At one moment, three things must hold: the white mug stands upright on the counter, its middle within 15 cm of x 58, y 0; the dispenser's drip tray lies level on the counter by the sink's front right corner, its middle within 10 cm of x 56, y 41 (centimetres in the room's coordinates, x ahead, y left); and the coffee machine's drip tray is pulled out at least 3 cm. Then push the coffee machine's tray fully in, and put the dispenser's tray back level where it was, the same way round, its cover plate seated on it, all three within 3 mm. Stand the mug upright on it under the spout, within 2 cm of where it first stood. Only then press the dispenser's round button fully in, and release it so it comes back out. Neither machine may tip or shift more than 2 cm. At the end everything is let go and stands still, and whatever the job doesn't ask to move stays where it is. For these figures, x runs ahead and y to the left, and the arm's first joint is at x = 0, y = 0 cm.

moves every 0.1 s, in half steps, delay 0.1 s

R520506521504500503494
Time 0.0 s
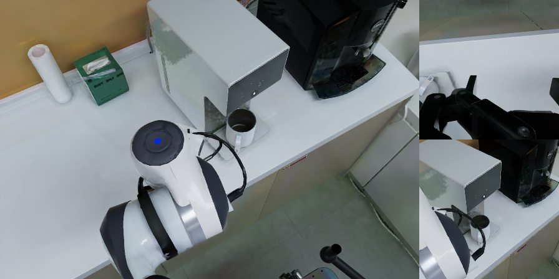C560 R485691327502599515408508462083e532600210

R540512542507498505494
R539512543507498505500
R551518554507496505492
R556520563509496504492
R563522576510494506494
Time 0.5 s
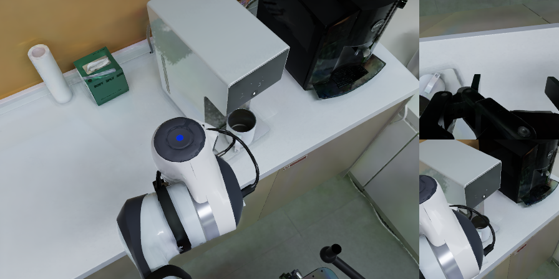C560 R490692332499598519407506464072e533600212

R553520562509494504500
R554522564509494504492
R553520567510494506492
R560522575511494508494
R549518562508496507500
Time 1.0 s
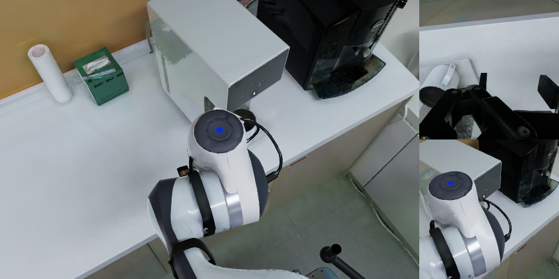C560 R501696343495597524407505463061e533599217

R551518566508496507491
R552518572510494506491
R560516584511494508492
R550514573509494504500
R552516577510496506493
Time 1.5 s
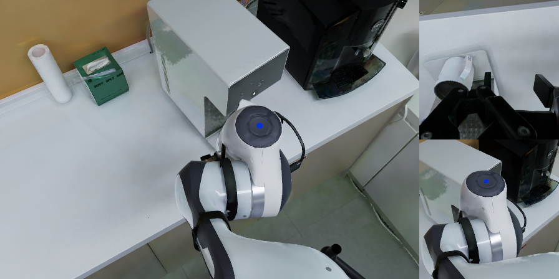C560 R510699351490595529407502463052e533599222

R547518581513494507493
R554520589515494508495
R545516576512494505500
R545520580515496503495
R542520589521496505495
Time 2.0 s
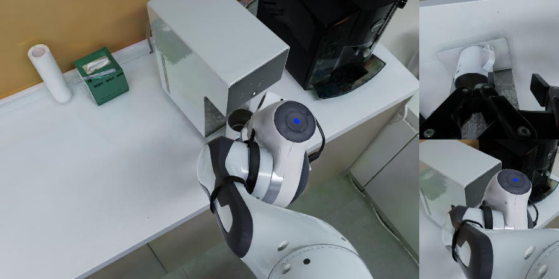C560 R521703363484592536408499462044e531599233

R547524597524496508495
R541522582520496503500
R541522582522496502500
R533520580523496501500
R528518578524496503500
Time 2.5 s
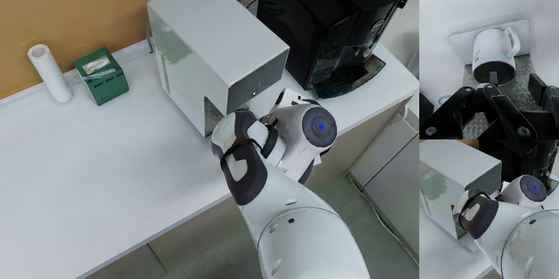C560 R527706375477586546408497461039e527600243

R529518573522498502500
R527514565518498500500
R525512557517498498500
R523508549515498499500
R519506544512498498500
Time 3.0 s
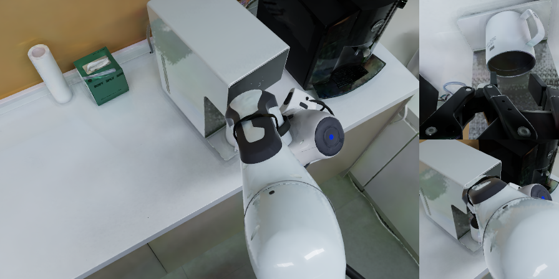C560 R530710383474579555408497461039e523603252

R516504539511498499500
R513504538511496499500
R511506537512496501500
R509504534510496502500
R505504527507496501500
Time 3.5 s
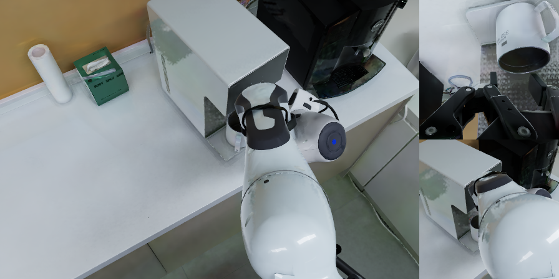C560 R532711387474576560408499462039e522604256

R503500523504496500500
R501498520504496500500
R500498518
R501498515
R502500512
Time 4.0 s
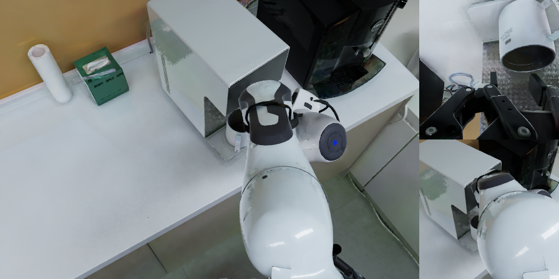C560 R533711389473574561408499461039e521605257

R503500510
R501500506
hold
hold
hold
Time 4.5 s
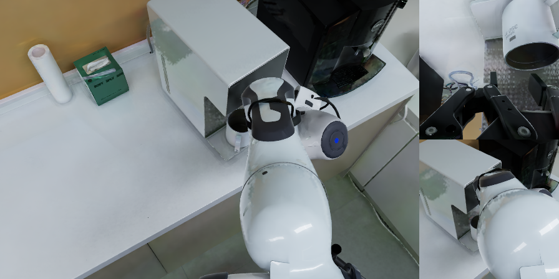C560 R533711391473574562408499460039e521606259

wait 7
R497518506
R491538516
R488552524
R488558529
R494556531
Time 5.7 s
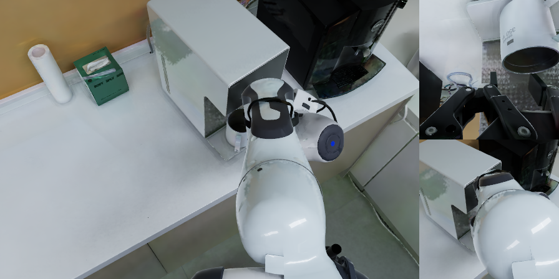C560 R532715392472573562408499460039e520607261

R497542529
R498532526
R499524523
R498520522
R499516519
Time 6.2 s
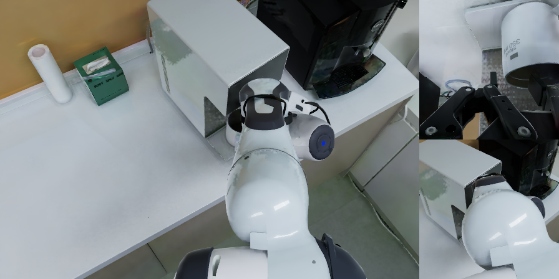C560 R530722395472574562408499460039e518610267

R499516519
R497516520
R497518520
R498514517
R499510512
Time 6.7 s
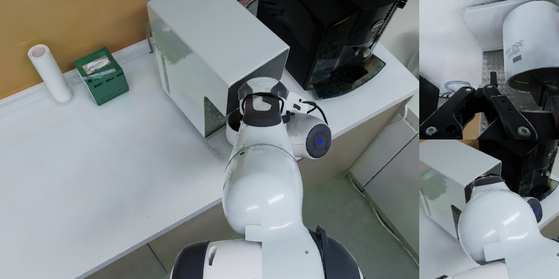C560 R530724397472574562408499460039e517612270

R500506509499498498460
R502504508499498498460
R501502506499498498464
R501504506499500498473
R502504504499500498481
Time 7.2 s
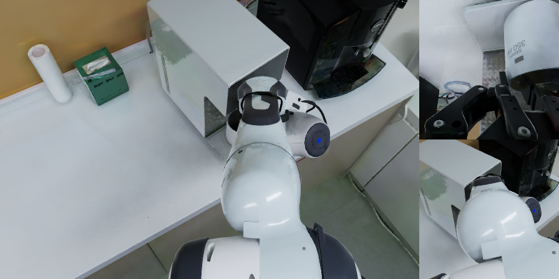C560 R529724398472574562408499460014e516613271

R501504502499500498490
R500504500499500498493
R500504500499500498493
R500504500499500498493
R502504499
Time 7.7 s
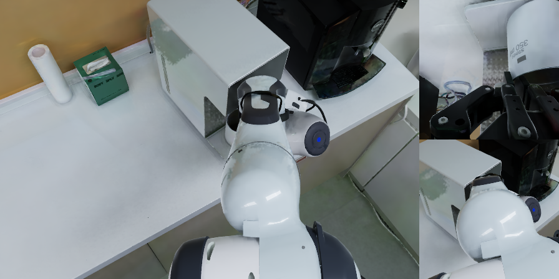C560 R529724398473574562408499460007e516613271

R502504499
R502504499
R502504499
R502504499
R502504499
R502504499
R502504499
R502504499
R502504499
R502504499
R502504499
R502504499
R502504499
R502504499
R502504499
R502504499
R503484489
R506462481
R494458454
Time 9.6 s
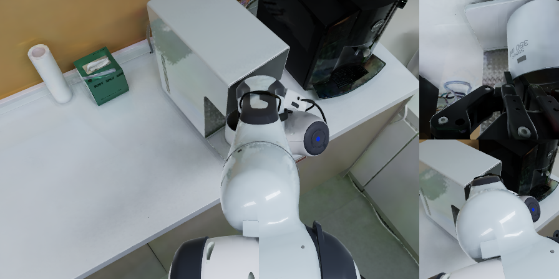C560 R530724399473574561408500460007e516613271

R478452428501498502493
R466450414503496505493
R440450407504492507493
R421452411504490507493
R409452413506488506493
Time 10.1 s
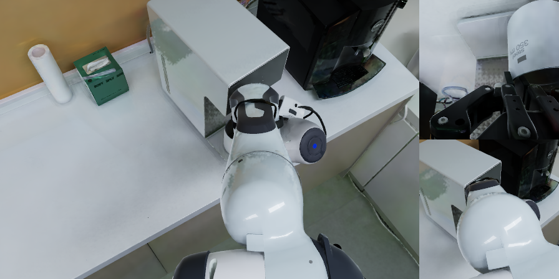C560 R527724390475577559408500460007e517609265

R403452415507488505493
R404454417508488507493
R407456418508488507493
R408456424508486507493
R406458430508486507493
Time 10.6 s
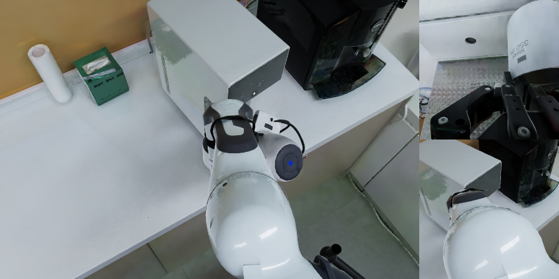C560 R511724379471577557411500455007e517605257

R406458437510486506493
R401460453510486506493
R398462466508486507493
R397464480507486505493
R401466500507488505493
